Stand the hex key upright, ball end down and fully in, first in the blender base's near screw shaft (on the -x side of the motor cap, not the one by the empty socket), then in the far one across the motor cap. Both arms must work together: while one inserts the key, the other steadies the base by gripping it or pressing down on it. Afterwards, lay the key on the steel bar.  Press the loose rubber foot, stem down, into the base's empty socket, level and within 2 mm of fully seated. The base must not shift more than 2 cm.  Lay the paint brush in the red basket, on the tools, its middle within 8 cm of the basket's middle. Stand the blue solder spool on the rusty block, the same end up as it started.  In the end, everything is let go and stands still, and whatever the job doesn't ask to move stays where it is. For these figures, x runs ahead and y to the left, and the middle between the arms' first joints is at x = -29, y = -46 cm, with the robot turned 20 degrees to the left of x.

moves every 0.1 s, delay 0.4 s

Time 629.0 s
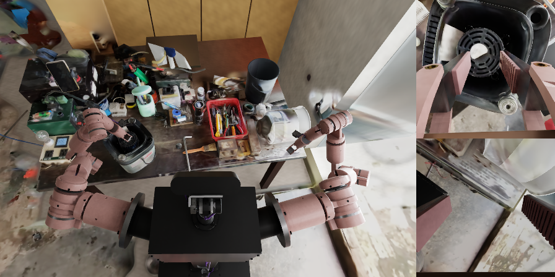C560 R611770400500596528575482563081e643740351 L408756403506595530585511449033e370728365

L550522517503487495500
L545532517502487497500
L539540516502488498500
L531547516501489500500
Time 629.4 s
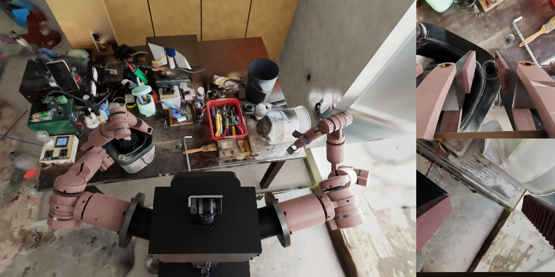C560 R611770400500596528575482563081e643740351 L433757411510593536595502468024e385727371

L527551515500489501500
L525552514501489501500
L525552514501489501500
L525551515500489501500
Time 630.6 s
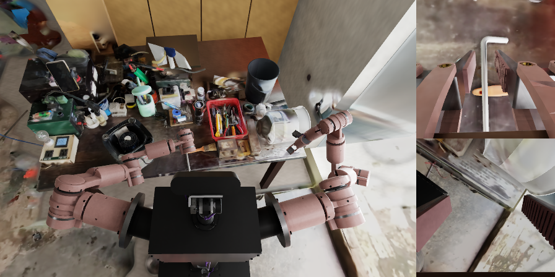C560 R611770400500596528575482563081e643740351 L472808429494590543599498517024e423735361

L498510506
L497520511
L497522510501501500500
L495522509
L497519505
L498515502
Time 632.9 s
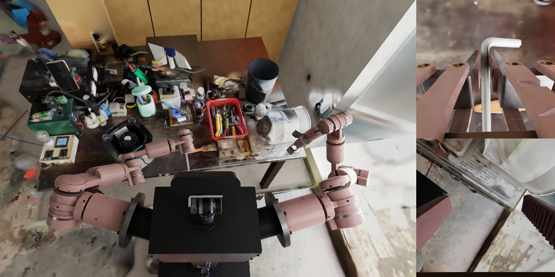C560 R610769400498596529575482564076e642740352 L471810434496588547599498513010e421736361

R438487502506493513478 L502445491516524495490
R438487502506492513500e478509500 L498443492517522495490
R438486502506492513500e479510497 L494443491517520494490
R439488502506493512500 L490444490518516492490e454507478
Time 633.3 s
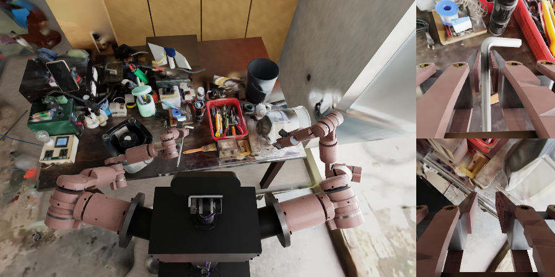C560 R582763401475590537570490570004e634742354 L472783432523574563596492474010e398743360

R437489501506493512500 L486443490519513491491e458510471
R439491500505494511500 L482449487517509490491
R438493499504494510500 L478449487517505489490
R438494500504495509500 L476451486517502488491
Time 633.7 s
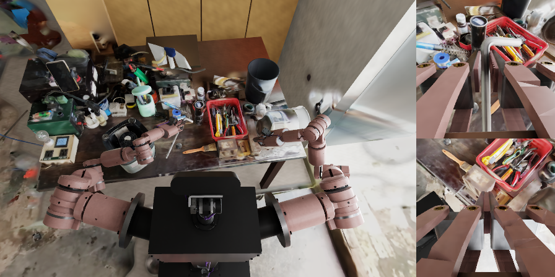C560 R554758402454579541563496578000e623747353 L471758429550551570582496443010e377745354

R437495499504495508500 L475451486517501487491
R437497499503495507500 L471455485516500486491
R437498499502496506500 L467456484516499486491
R437501497502497505500 L460465482514499488491
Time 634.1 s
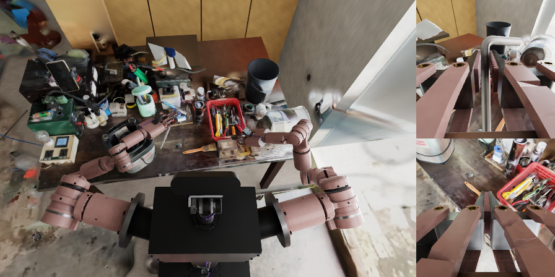C560 R527754403439567543557499582000e609751349 L464732423564520574576499435010e362749338

R437503496502497504500 L453472479512500489490
R438503497502498503500 L449485476509501491491
R437504497501498503500 L445495476507501493491
R437504497501498502500 L444504478504501496490
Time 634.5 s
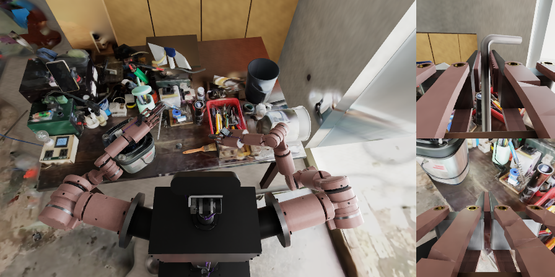C560 R500753403431559542552500585000e594752344 L451712416566486574575500434010e355753314

R437503498501499503500 L443505477504502497490
R437504498501498503500 L444505476504502497490
R437505497501498502500 L445506477503501497490
R440503497501499502500 L458513484502501498491
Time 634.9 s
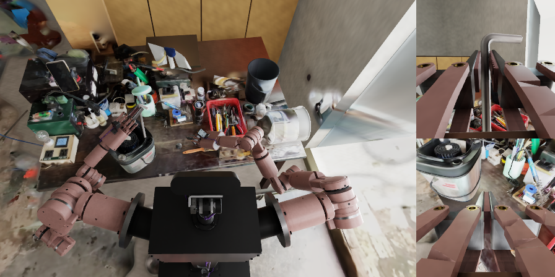C560 R473755403428555542550500587000e578749341 L428706405565469570573500432010e351748289

R444504497501498502500 L473521491501501499490
R469503497e486483506 L487513496e504502497
R493501498e499495506 L497503500e504503499
hold
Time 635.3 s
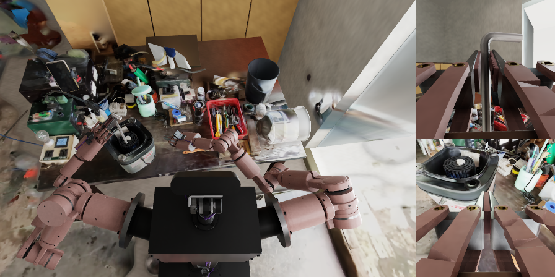C560 R450757403426552542549500587000e565742339 L408708396565462565571500429010e348739275

hold
hold
R487504508 L502508502
R473508517 L504516504500500499490
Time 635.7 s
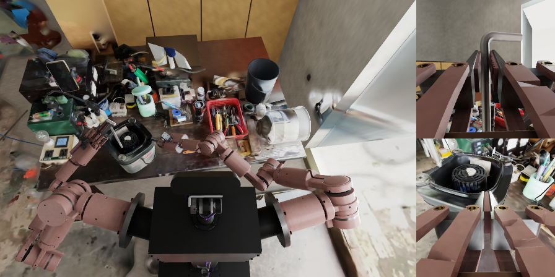C560 R438757402424550541547499588000e557734340 L403713394566462565570500429010e348739274

R480513512 L503515503
R490516505 L501513502
R496511502e501493508 L500513501
R499507499e504496509 L500514500
R500505500 L500514500
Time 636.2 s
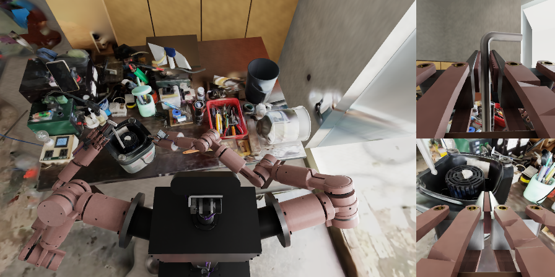C560 R431761406424550541547499588000e554729342 L404717395565461565570499429010e349741275

R501505500 L500513501
R500505500 L500507500
R500505500
R500502500
